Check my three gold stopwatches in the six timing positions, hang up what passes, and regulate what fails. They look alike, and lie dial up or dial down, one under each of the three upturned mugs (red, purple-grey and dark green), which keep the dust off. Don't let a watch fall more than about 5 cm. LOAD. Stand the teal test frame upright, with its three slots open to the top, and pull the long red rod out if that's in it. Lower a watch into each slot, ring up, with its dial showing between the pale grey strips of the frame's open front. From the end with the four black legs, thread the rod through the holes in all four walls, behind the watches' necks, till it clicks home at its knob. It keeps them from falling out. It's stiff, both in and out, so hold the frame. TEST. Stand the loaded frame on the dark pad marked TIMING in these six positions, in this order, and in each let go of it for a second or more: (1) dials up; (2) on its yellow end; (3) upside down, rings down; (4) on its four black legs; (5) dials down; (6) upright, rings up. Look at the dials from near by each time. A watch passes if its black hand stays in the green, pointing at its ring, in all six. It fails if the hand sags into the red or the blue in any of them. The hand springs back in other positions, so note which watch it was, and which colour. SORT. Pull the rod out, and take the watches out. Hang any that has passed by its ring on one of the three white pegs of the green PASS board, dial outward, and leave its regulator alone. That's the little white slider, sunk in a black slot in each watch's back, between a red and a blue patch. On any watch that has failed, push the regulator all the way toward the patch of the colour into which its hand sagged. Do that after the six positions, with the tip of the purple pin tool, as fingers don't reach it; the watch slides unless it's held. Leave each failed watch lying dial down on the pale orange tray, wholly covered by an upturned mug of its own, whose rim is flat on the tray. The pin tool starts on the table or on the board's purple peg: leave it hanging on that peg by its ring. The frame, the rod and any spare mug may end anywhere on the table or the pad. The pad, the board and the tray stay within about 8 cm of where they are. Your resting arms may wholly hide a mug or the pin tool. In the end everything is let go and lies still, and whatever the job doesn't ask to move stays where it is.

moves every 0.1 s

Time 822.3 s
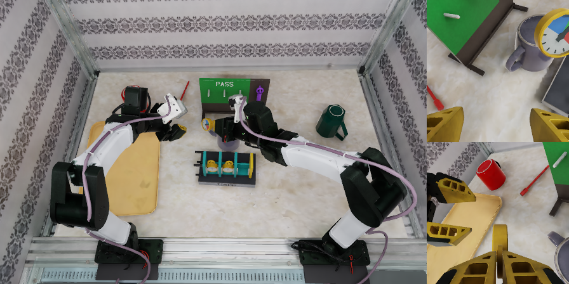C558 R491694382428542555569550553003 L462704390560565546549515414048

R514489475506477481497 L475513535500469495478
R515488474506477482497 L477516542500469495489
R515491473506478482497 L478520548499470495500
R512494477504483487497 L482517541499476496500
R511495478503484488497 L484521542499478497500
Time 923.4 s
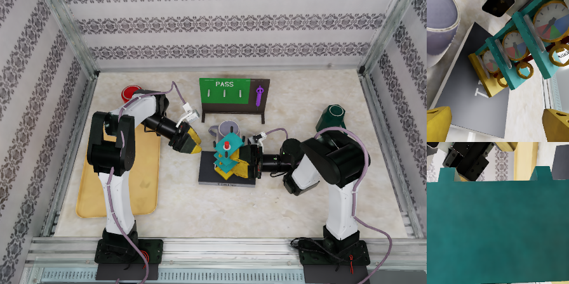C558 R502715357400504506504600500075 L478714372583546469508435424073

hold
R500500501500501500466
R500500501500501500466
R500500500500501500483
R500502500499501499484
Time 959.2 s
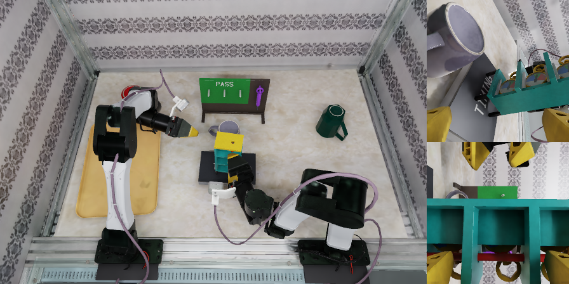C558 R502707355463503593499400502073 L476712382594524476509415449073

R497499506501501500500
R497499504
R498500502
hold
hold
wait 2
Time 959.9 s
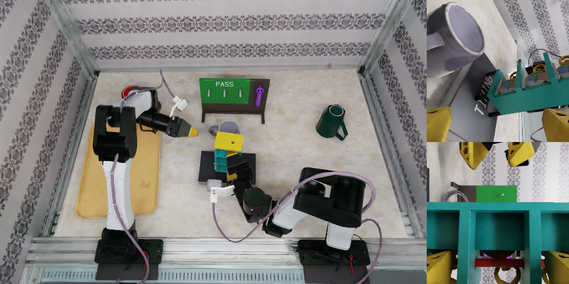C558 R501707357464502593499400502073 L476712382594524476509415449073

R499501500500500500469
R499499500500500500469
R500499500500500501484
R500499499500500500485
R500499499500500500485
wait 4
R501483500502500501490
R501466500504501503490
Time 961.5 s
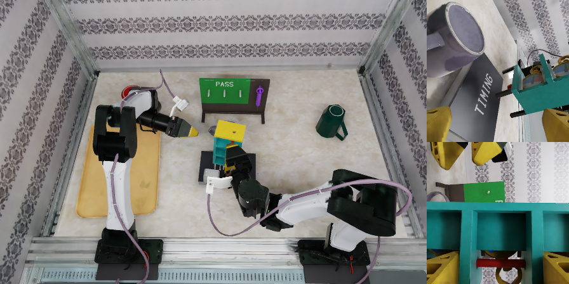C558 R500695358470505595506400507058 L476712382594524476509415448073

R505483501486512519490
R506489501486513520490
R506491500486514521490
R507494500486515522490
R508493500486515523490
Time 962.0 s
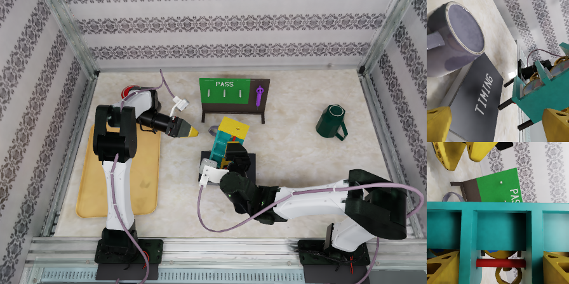C558 R499696359479520596524406525058 L476712382594524476509415448073

R509492500487516524490
R509493500487517524490
R509494501487518524490
R509496501486518524490
R508500502485518522490
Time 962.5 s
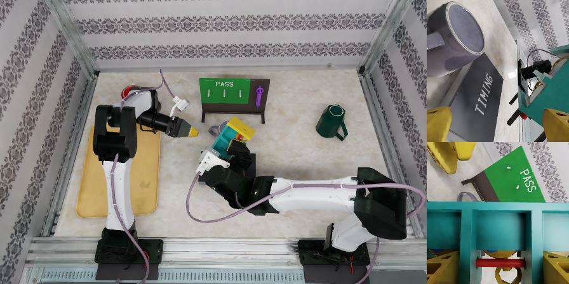C558 R500696359487533593547419535058 L476712382594524476509415448073

R507506502484517521490
R507509502484517519490
R509509503484517519490
R507507503484517519490
R506505503485517520490
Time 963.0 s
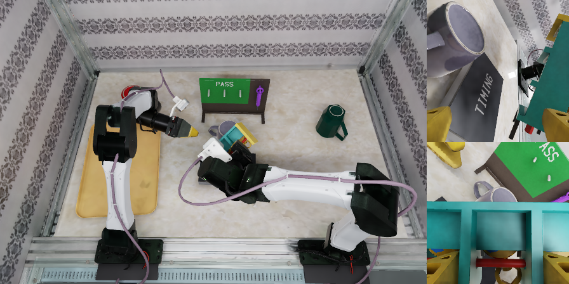C558 R500699359492553585571444542058 L476712382594524476509415448073

R505504503485517519490
R505505502485517519490
R504506502485517519490
R503507502485517519490
R502511503485516518490
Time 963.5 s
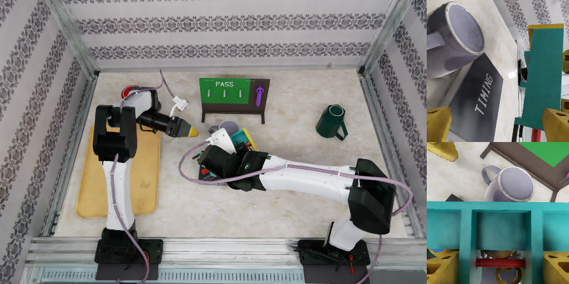C558 R501703359492567574587468538058 L476712382594524476509415448073

R501514503484516518490
R500520503484516518490
R499524503484516519490
R497526502487514516490
R497526502490512512490
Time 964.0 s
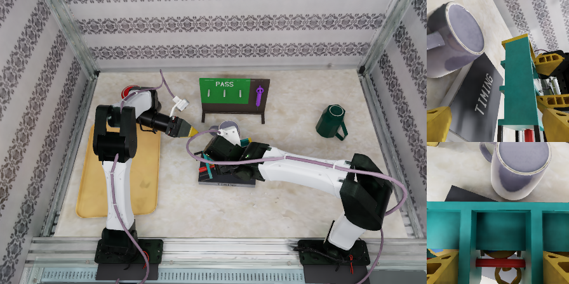C558 R502712360489581558597495525058 L476712382594524476509415448073

R497526502493509509490
R497519503496507507490
R497514505498506505490
R497510506500505503490
R497510507501505501490
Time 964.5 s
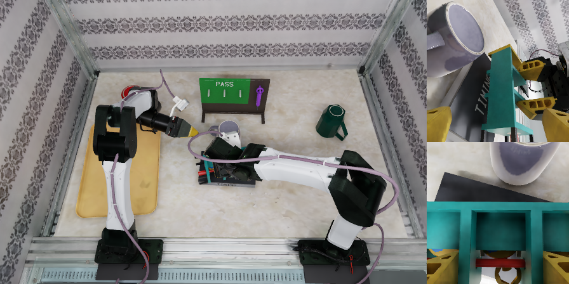C558 R502719359489585552598500521058 L476712382594524476509415448073

R498510507501505500490
R499506507501504501490
R498504507502504501490
R498503508502504502490
R498504508502504501490
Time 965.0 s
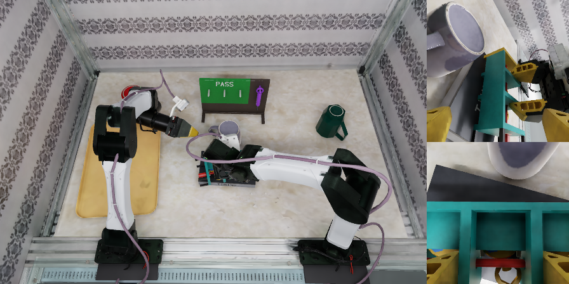C558 R501722359491586550598499520058 L476712382594524476509415448073

R498503508502504501490
R499502507502504501490
R500502506502503500490
R500502506502503500490
R500502506502503500490
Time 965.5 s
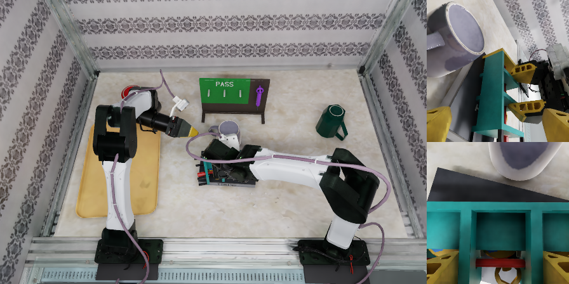C558 R501723359490586551598501518058 L476712382594524476509415448073

R501501506502502500490
R502500505
R503500504
R503500503
R503500502
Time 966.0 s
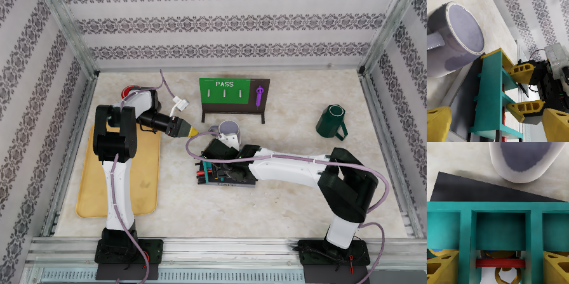C558 R500723360490585551598502517058 L476713382594524476509415448073

R503500502
R503500502
R503500501
R503500500
R503500500
R503500500
R503500500
R503500500
R502500500
R502500500
R502500500
R502500500
R502500500
R502500500500501499516
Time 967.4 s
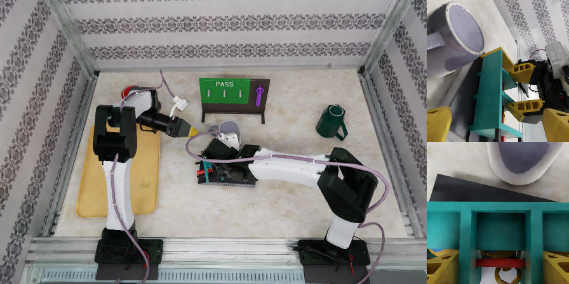C558 R501723361491585552599501517059 L476713382594524476509415448073

R502500500500501499516
R501500499500500499513
R496502494497498501500
R495502493497498501500
R495502493497498501500
R496494490498497503500
R498487486499497505500
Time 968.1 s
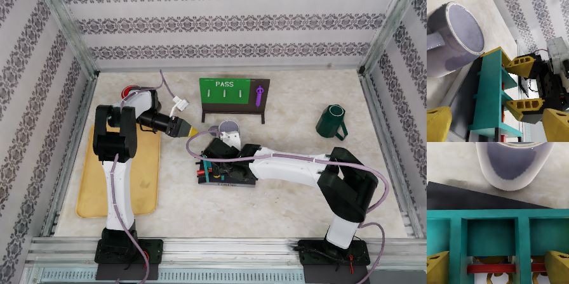C558 R502722362494584555599498515073 L476713382594524476509415448073

R498476482500496508500
R498466477500495510500
R499473480500496509500
R500486485498497506500
R502500488497498503500
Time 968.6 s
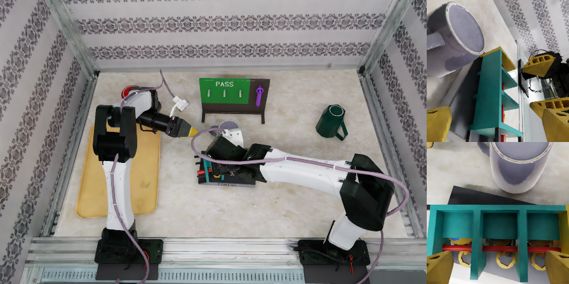C558 R502713359486581557598505518073 L476713382594524476509415448073

R502504489497498501500
R501503490497499502500
R500502491497499502500
R500500492498499503500
R499498495
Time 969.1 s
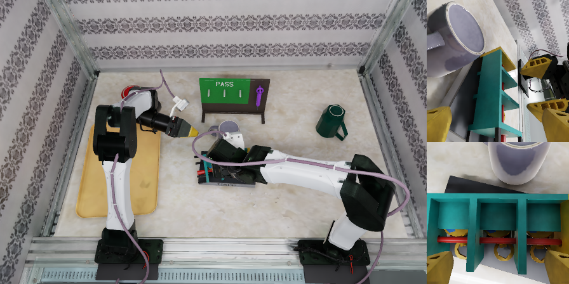C558 R502715357486583554598504518073 L476713382594524476509415448073

R498496498
R497496500
R497498501
R498499501
R498499502
R498499502
R498499502
R498498502
R498498502
R498498502
R499499502
R499499502
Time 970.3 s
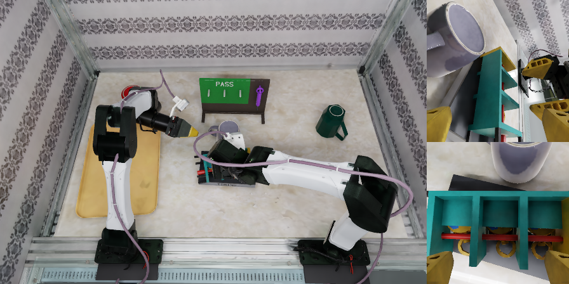C558 R502714356484583554598507519073 L476713382594524476509415448073

hold
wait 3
R500506503499500497500
R498511506499500496500
R498516508498501495500
R497519509497501494500
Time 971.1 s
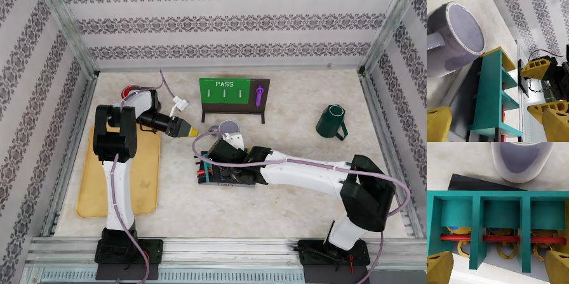C558 R502716356485584553598505519073 L476713382594524476509415448073

R496517509498501494500
R497514510498501495500
R498512510498501496500
R499513510498501496500
R500512509498501496500
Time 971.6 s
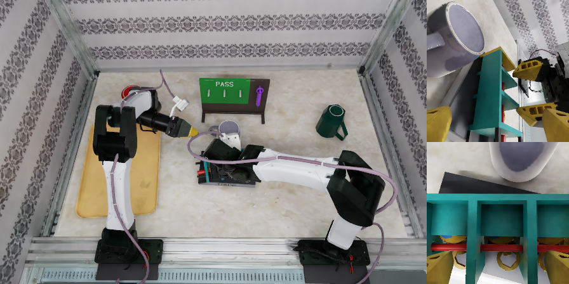C558 R501720358489585552598503517073 L476713382594524476509415448073

R499512508498500496500
R498511508499500496500
R498510506499500496500
R498509505499500497500
R499507505499500497500
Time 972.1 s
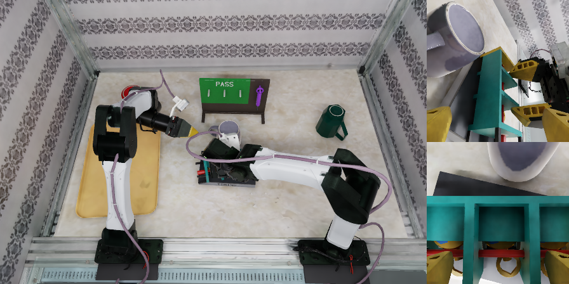C558 R501721359490585551599502516073 L476713382594524476509415448073

R499506505
R499507505
R500507505499500497500
R501507503499500497500
R502504502
hold
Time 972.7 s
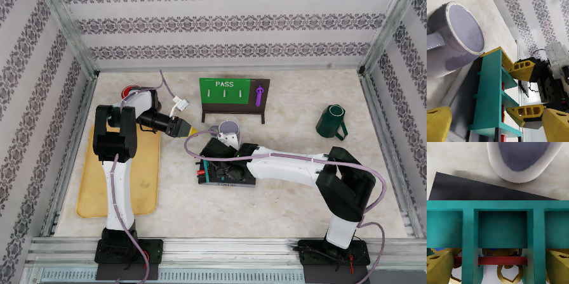C558 R500723360492586550599500516073 L476713382594524476509415448073

hold
hold
hold
hold
hold
R501500499500500499469
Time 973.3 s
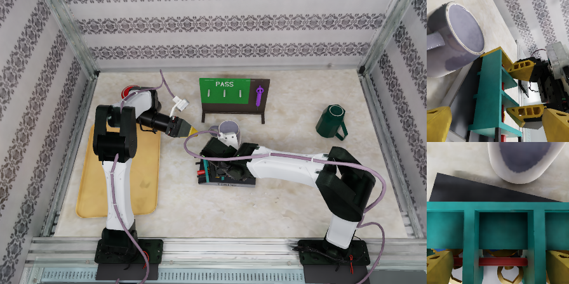C558 R500723361492586551599500517065 L476713382594524476509415448073

R501500499500500499469
R501500499500500499484
R501500499500500500485
R501500499500500500485
R501500499500500500485
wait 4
R502483498502498501490
R504465496503496501490
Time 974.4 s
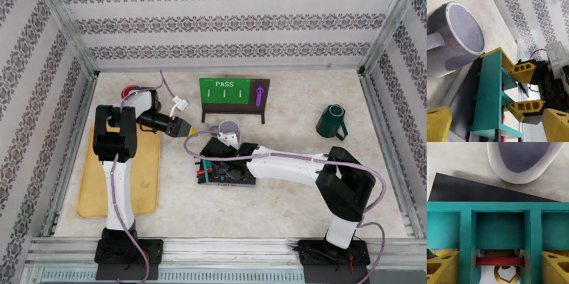C558 R501723361492586550599499517058 L476713382594524476509415448073

R511456491503490495490
R515447487504485491490
R515444488505482488490
R514447487505480486490
R514455487505479484490
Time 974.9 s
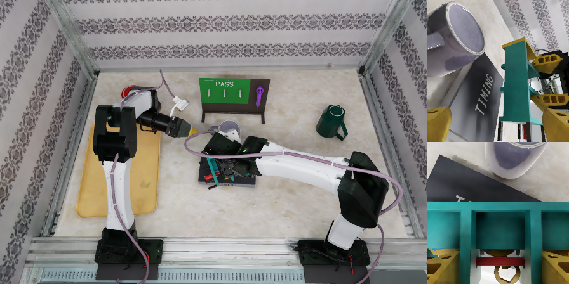C558 R506711356497588548593484534058 L476713382594524476509415448073

R515461488505479482490
R513466491505479481490
R511468494506480481490
R507472497506480482490
R506478499506479481490
